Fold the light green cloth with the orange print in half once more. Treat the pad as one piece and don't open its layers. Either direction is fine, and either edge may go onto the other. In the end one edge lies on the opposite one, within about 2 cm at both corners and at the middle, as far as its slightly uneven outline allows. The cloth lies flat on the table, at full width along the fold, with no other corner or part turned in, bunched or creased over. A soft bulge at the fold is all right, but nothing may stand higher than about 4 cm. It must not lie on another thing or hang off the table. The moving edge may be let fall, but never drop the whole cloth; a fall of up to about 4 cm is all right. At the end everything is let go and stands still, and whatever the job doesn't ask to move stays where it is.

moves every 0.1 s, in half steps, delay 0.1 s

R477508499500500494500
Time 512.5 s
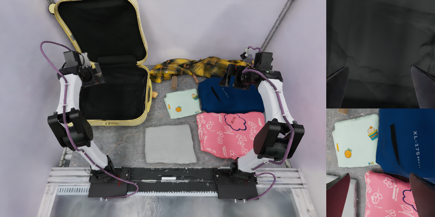C559 R571676388462568563591540512088 L402683398498578562597487519088

R456516501499498489500
R430526502499498483493
R415522505503496478493
R424516510506500479495
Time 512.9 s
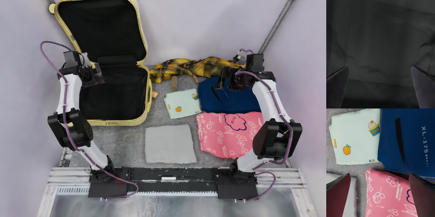C559 R564681387464573559593535513084 L402683398498578562597487519088

R431514512509502478494
R435518515509506478495
R436518516509506478500
R432526517509506478495
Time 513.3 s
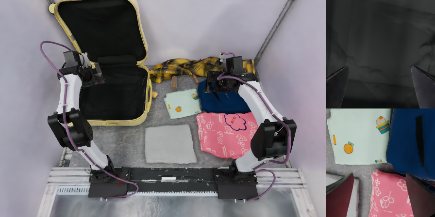C559 R549685385470576557595524518076 L402683398498578562597487519088

R431534519507506477495
R433538519505506476500
R431538519505506476495
R431534521507506477495
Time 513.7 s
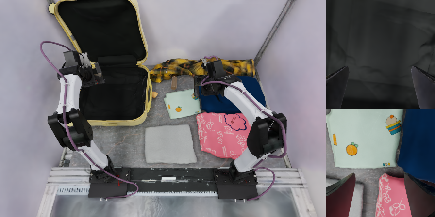C559 R539692385477580556597515519071 L402683398498578562597487519088

R430522523510506480500
R427514528514506481494
R423508533516506482495
R422508535518506482500
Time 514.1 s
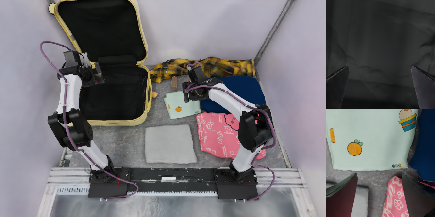C559 R528701384486584552598503521064 L402683398498578562597487519088

R419512532516506482495
R422518528514506481495
R425516525514506483500
R450504520512506487500
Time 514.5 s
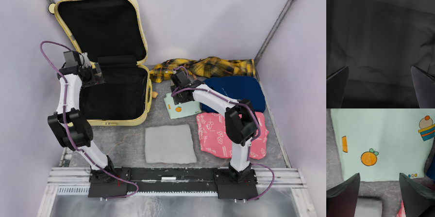C559 R515708385493584554597493523058 L402683398498578562597487519088

R462502515510506488495
R468496515510506488495
R465496519509506490500
R465500512507504490500
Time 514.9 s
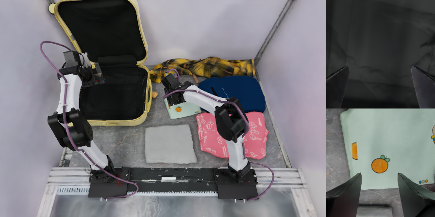C559 R507712387498583556596487523053 L402683398498578562597487519088

R473500506507504490500
R479496508507504492500
R483492509509504492500
R480490511508504494500
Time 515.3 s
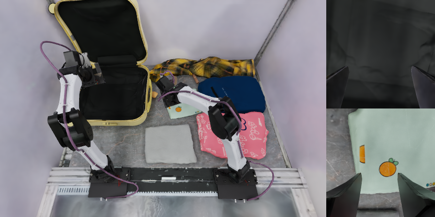C559 R504715386500584555596484524053 L402683398498578562597487519088

R480490511508504494500
R479492508508504494500
R483488507507504496500
R489486507507504496500
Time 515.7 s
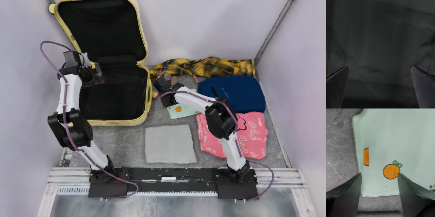C559 R502717387502583555595482524053 L402683398498578562597487519088

R493482508507504498500
R493480510507504498500
R493480510507504498500
R493482510507504498500
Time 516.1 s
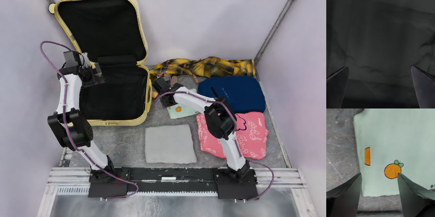C559 R502717387503583555595481523053 L402683398498578562597487519088

R496486507507502498500
R498492501
hold
hold
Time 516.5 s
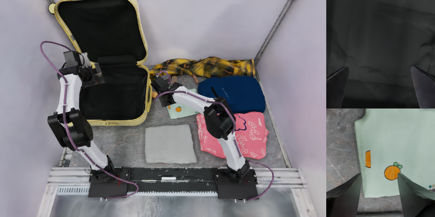C559 R501715388504582557596480522053 L402683398498578562597487519088

hold
hold
R489516503494496505500
R477534506488492507500
R471552506483490507500
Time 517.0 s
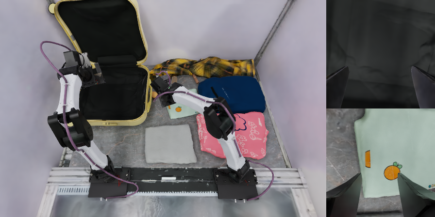C559 R501715388504582558595480522053 L402683398498578562597487519088

R468568503480488511500
R480568498483488509500
R484560499487490509500
R486544504493492508500
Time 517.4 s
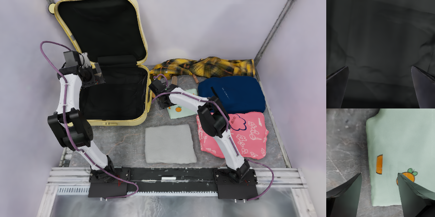C559 R497724388501586552595483526053 L402683398498578562597487519088

R491540503496494507500
R497538503496494505500
R502538501494494505500
R505534497493494502489
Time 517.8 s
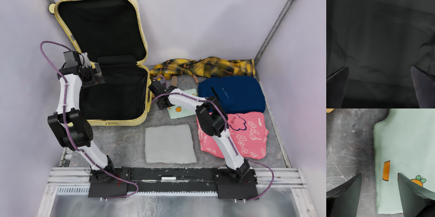C559 R495727389499585552595485527053 L402683398498578562597487519088

R506530495493494502489
R506528495493494502479
R506528495493494502486
R506528495494496500479
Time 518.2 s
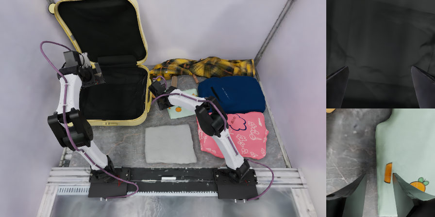C559 R494728389498586552595486527034 L402683398498578562597487519088

R508528494494496500488
R508528494494496500485
R509526497494496500492
R509526497494496500491
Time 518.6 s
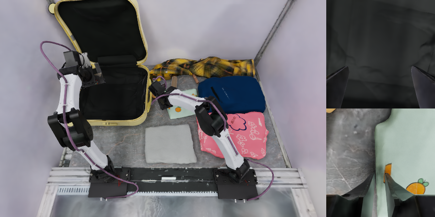C559 R494728389498586552595486527014 L402683398498578562597487519088

R510526495494496500500
R508526494494496500491
R509524492494496500492
R509522492494498500492
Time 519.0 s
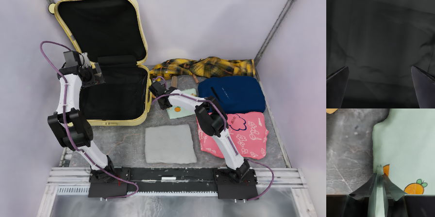C559 R494729389497585552595486529009 L402683398498578562597487519088

R509524492492500500493
R509524492492500500493
R507492496491500501493
R504462501491500503493
R506424502491500503493
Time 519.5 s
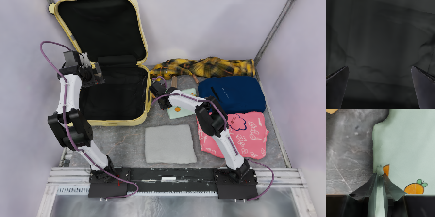C559 R494729389496585552595486529009 L402683398498578562597487519088

R508388502493500502492
R515360505497500503492
R529348501498500506493
R560358502496498507492
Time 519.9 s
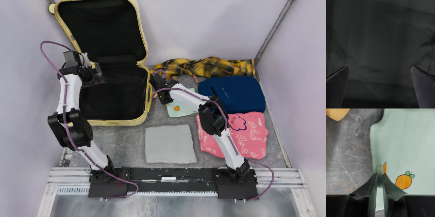C559 R495718391495587549595489529009 L402683398498578562597487519088

R585360503496498511492
R568378502501498511492
R569390507504502516492
R568416502503504518493
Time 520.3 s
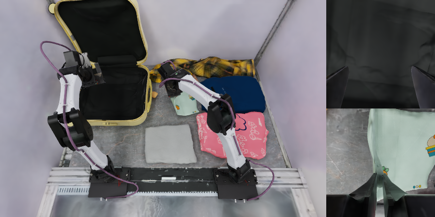C559 R508705395494588546596493526009 L402683398498578562597487519088

R564438495499504516492
R571450499500506519492
R576448513506508521492
R569448513508506521492
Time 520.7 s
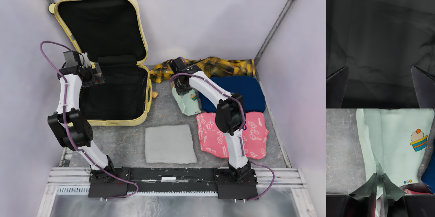C559 R520705394492591541598498522009 L402683398498578562597487519088

R540442512511502520492
R525444514513500519492
R519452512512500516492
R519458506512498514493
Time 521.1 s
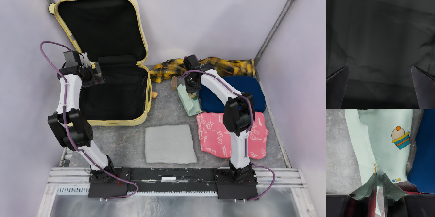C559 R528704396489590541598504517009 L402683398498578562597487519088

R519458506510500514492
R520454508513500512492
R516450509513500512492
R510450507514500510492
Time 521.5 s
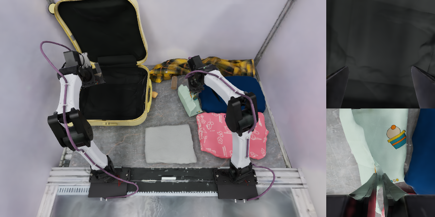C559 R532706397487590541599507515009 L402683398498578562597487519088

R508450507514500510492
R510452507512500510492
R508452507512500510492
R505448506512498508492
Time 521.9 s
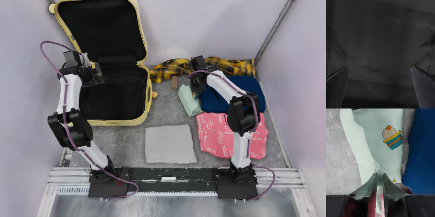C559 R534706397486590541599509514009 L402683398498578562597487519088

R499448504512498508492
R496448501513496506492
R494448500513496506492
R496448501513496506492
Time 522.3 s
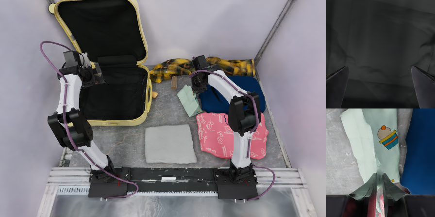C559 R535706397485590541599510514009 L402683398498578562597487519088

R495450503513498506492
R497462503509498505492
R497484503
R499504502
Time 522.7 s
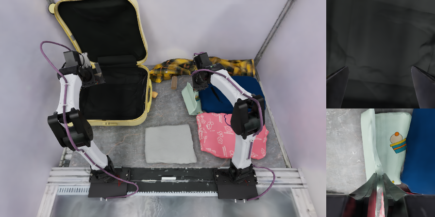C559 R534699397482587546598512516009 L402683398498578562597487519088

R499510502
R499510502
R501510502
R501510502
R501510502
R499510502
R499510502
R499510502
R499508502
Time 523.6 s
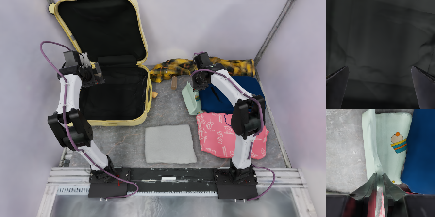C559 R534699397482587546598512516009 L402683398498578562597487519088

R501504502
hold
R499496502
R499494502
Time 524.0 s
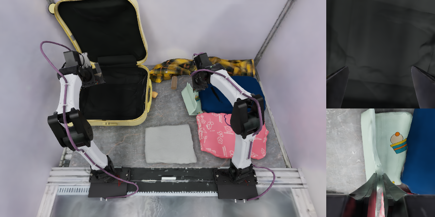C559 R534700398482587545598512516009 L402683398498578562597487519088

R499496502
R499496502
R499496502
R499496502
R499496502
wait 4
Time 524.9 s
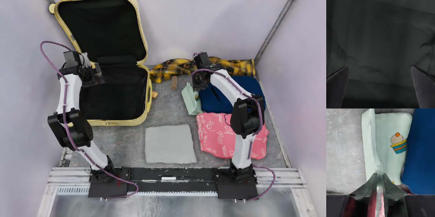C559 R534700398482587546598512516009 L402683398498578562597487519088

hold
R518518501498504508492
R538536505498506514492
R544560507497504524492
R541580502495502530492
R519574500499498531492
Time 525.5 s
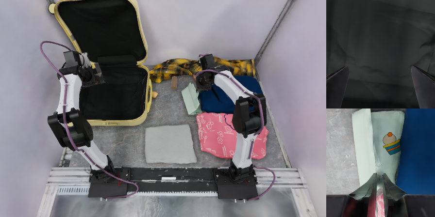C559 R542708399478587543598519510009 L402683398498578562597487519088

R498564501503494530492
R487554502506492523492
R480550502505492518492
R484542499503494511492
